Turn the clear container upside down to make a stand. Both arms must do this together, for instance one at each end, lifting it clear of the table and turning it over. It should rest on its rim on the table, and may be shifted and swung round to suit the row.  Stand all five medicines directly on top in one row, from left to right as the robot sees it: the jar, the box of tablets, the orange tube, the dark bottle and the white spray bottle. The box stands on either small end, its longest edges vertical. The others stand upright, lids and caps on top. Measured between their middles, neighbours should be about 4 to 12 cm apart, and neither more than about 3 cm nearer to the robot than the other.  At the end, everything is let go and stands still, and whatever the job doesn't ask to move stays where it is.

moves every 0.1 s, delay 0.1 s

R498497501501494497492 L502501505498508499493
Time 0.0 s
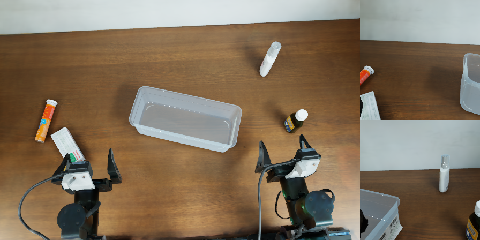C569 R566683306490507599599504509104 L443687294493513599600494508104

R497495503502488493492 L505502509496516498493
R492491504503482490484 L512506515493524497483
R482489503503475488487 L523503518494532496487
R474489505504472488478 L529498523495535496476
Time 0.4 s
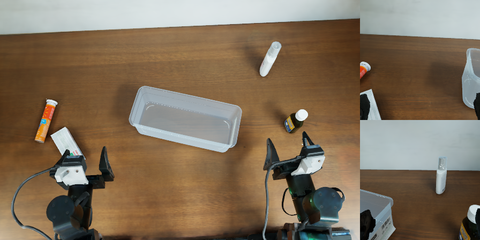C569 R570683308486507599599500514088 L440691297501520598600490500088

R472487506505471487484 L530492526498535496482
R472491508506472487472 L528489530499535497472
R475493509507474486479 L525490532500533497480
R477499510507475487468 L522489533501532498471
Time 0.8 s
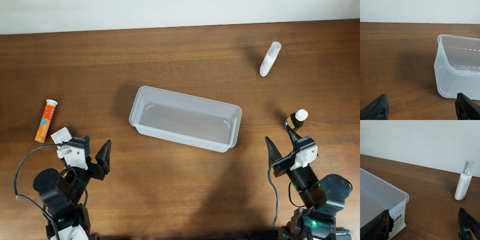C569 R563685311463509592592491538054 L446695306534529590594480471053

R480501510508476486477 L521488534502531498480
R483503510509476486471 L521489534503530498472
R485503510510477486481 L521491534503530497480
R486501510511477486483 L521492532503531497481
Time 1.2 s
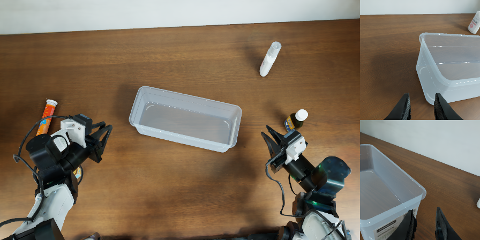C569 R557691314444514582580483558013 L450697318558532575581472449014

R488500510512477487492 L519490532504530497491
R492494507512483489500 L514486523508522499500
R493496505512483490500 L512485521510522499500
R494496506511483490500 L512488519507522497500
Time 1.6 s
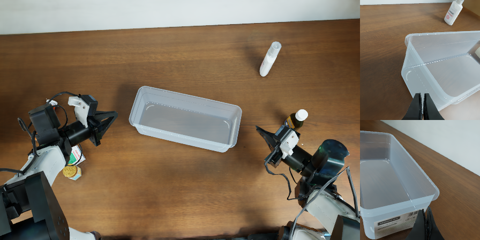C569 R553695316431518570565475571000 L454699326576533555564462433000

R496495508511485491500 L510489521509520498500
R496492507513485491500 L508488520512519498500
R497493507513486491500 L507488518511518498500
R497493507513487492500 L506490519513516498500
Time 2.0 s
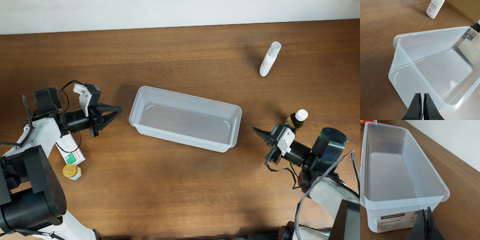C569 R551698317423522559553471580000 L457700330587532538549453426000

R498491507513488492500 L505491517515514499500
R498491507512487493500 L505491516513514498500
R498491508513486492500 L505492516511515497500
R498491509515486492500 L504494517513516497500
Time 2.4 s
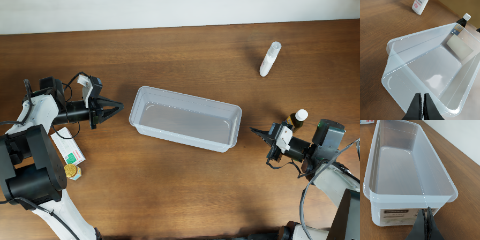C569 R549700317418526551543469585000 L458699333592530524537450422000

R498490508516487493500 L504496517515514498500
R499489508516491495500 L502497515518509499500
R499488508514494497500 L502496511516504500500
R499488506510496499500 L501495508511502500500
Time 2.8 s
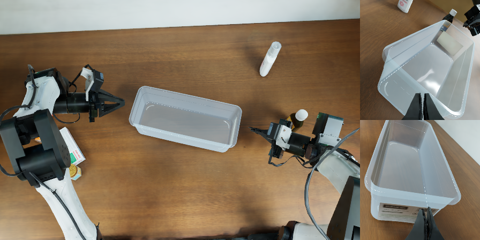C569 R549700318415528545533462586000 L459699336595527513525452416000

R499489506508497500500 L501495508507501499500
R499489506507497500500 L501495508506500499500
R499491505505498501500 L501496507505500499500
R499494503503498501500 L502498505503500498500
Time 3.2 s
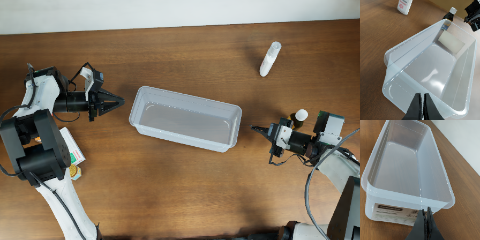C569 R549698319414526545531456584000 L459698336595527513524457413000

R499497501 L501498505
L500499503
hold
hold
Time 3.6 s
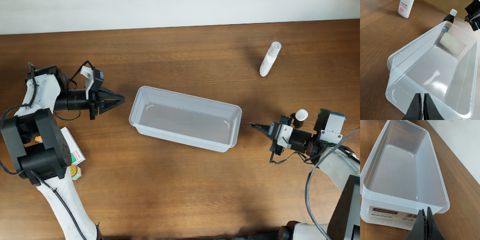C569 R549697320414524544530454584000 L459698338596526514523460411000

hold
hold
hold
hold
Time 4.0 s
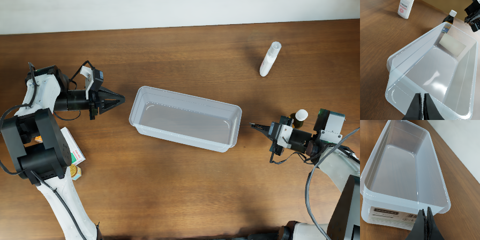C569 R549697319413524544530455584000 L459698338596525514523460412000

R499511500 L500510500
R499521500 L501520500499501500500
R497534498 L503534498499502500500
R495545493495501501500 L504543497499503500500
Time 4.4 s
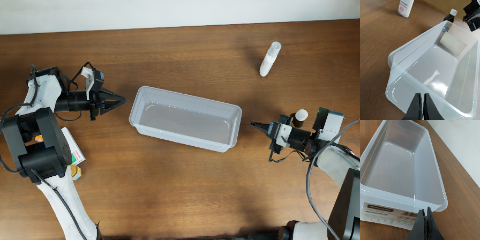C569 R549699322414523544529450582000 L459701338596525513523459412000

R494540491493501501500 L505535496499503501500
R492540491492501501500 L507535494499503501500
R491540494494502500500 L509536493500504501500
R486537494492502501500 L515533489498504501500
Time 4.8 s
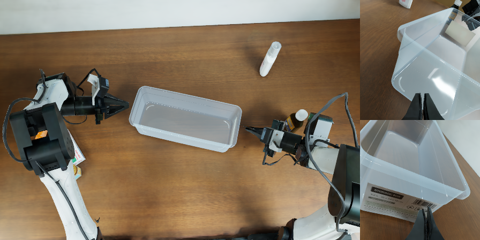C569 R547710322413522544527448581000 L460712339596525512521460411000

R482529493490503501500 L520528487497504501500
R482516492490501502500 L522515486496504500500
R484510490490500503500 L522507486493503500500
R490506491492501503500 L515504488494502500500
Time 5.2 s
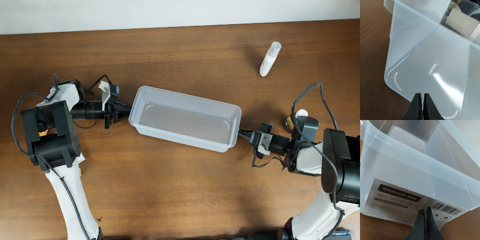C569 R542717322412522542526448582000 L466720338596525508518462409000

R492505490493500502500 L513502488494502500500
R491505488493499502500 L512501487495503501500
R491505489494498502500 L512501487495503501500
R491497488495497502500 L512494486496504501500
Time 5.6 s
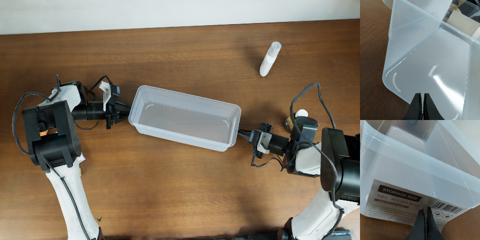C569 R541717323413522543528450582000 L466720338597524509518461410000

R491489487495496502500 L511486484496504501500
R491479488498494501500 L510478481497504502500
R492469491503492501500 L509471481500504502500
R492461494508490501500 L508462478502504501500
